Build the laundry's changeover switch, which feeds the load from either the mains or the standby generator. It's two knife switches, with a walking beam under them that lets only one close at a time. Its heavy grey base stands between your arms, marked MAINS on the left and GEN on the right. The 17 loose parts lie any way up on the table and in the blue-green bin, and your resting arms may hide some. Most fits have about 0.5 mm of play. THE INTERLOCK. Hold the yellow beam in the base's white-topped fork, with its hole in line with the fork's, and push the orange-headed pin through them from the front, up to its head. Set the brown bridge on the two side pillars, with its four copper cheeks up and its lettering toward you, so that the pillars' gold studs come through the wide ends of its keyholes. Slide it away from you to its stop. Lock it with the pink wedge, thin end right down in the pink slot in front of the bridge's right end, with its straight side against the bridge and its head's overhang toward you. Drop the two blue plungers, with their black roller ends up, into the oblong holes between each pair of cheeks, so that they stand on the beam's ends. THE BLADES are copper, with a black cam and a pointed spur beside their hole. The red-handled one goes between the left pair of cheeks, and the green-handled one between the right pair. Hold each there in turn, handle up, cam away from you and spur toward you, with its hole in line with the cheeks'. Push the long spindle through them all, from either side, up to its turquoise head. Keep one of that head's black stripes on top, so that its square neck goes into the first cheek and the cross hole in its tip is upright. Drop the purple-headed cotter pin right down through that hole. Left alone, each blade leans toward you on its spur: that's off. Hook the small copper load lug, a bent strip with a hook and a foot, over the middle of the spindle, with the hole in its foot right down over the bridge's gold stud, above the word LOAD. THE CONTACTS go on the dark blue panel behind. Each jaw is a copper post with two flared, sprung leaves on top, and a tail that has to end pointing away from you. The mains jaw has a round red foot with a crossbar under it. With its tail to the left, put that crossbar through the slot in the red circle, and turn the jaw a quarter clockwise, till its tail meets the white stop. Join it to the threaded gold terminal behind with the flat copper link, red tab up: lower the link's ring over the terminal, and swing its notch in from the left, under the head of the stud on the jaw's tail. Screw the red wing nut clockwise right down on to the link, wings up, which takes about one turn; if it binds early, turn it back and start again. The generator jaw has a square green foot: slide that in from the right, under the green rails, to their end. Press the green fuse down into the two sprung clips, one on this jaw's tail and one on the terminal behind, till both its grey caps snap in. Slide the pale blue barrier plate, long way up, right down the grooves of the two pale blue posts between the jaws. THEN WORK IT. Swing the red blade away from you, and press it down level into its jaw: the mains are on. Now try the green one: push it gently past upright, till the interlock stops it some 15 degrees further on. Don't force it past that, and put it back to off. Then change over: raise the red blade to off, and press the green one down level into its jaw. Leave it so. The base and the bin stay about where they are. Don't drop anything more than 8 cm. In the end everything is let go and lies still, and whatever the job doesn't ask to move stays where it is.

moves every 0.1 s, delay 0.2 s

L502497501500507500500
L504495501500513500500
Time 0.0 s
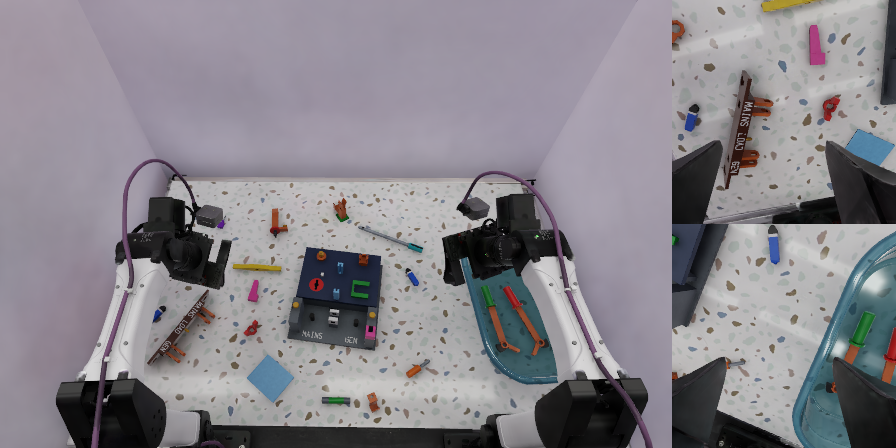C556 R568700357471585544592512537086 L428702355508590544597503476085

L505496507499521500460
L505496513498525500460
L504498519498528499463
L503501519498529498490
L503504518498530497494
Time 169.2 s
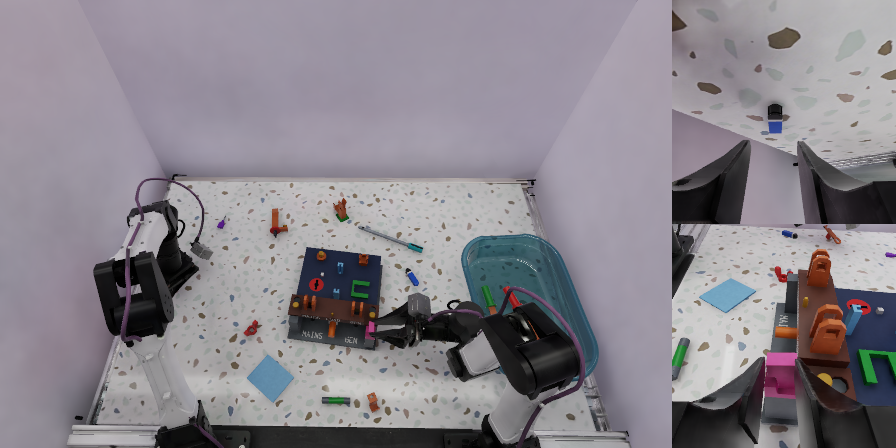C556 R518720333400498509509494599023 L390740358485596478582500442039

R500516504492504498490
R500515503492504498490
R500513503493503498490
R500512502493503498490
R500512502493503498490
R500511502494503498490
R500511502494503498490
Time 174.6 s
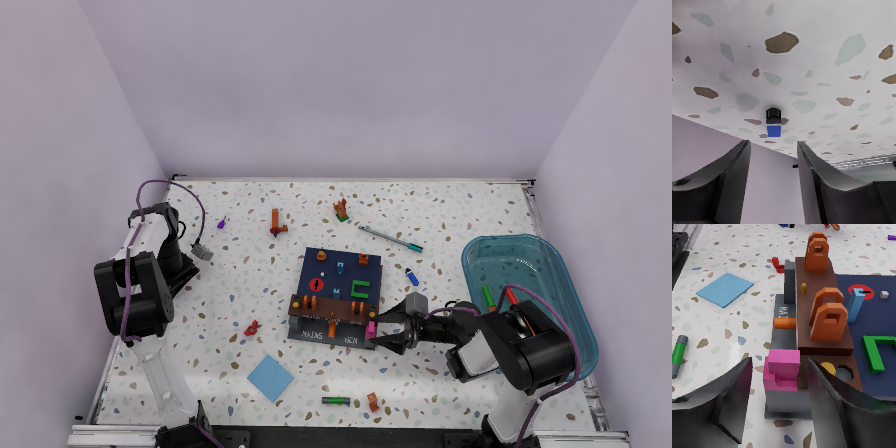C556 R518723333401500511511499599044 L391743356485596477582499442039

L494509500502502501500
L495509499
L495509498
L496506499
L496506499
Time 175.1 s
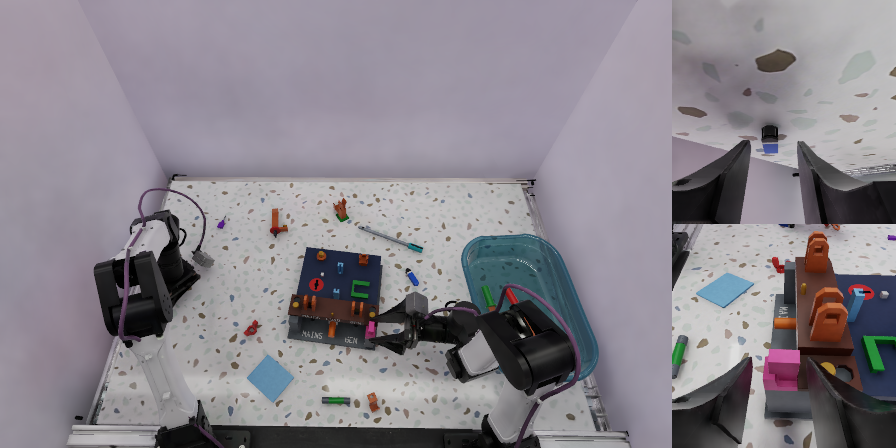C556 R518723333401500511511499599044 L390747355485596478581499442039

L496506499
L497506498
L497504498
L497503498
L497502498
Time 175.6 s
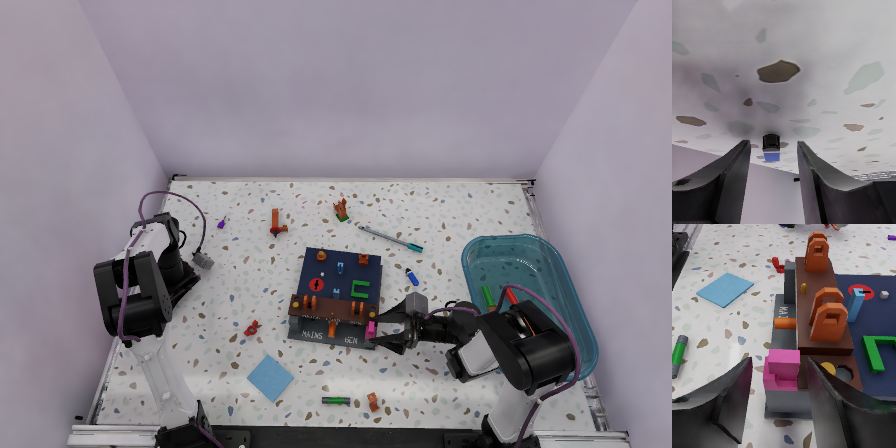C556 R518723333401500511511499599044 L389748355485597479581500442039

L497502497
L498502497
L498502497
L498500499
hold
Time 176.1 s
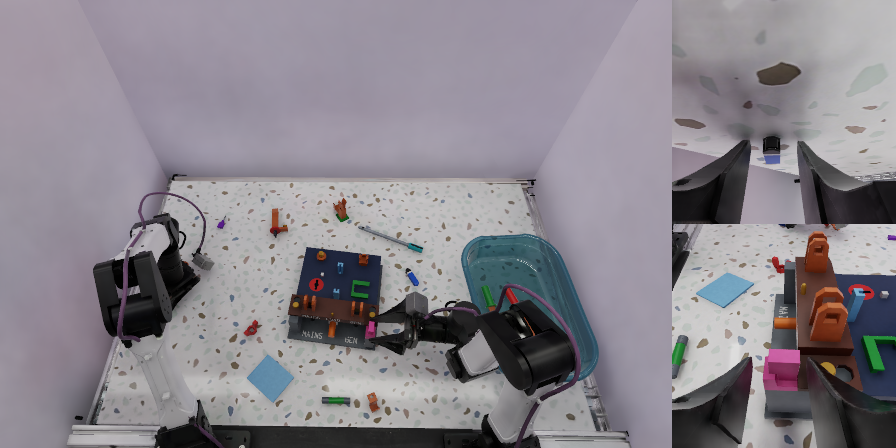C556 R518724333401500511511499599044 L389749355485596478581499441039

R500498500
R500498500
R500498500
R500498500
R500498500
R500498500
R500498500
R500498500
R500498500
R500498500
R500498500
R500498500
R500498500
R500498500
R500498500
R500498500
R500498500 L500500500500500500460
R500498500 L500500500500500500460
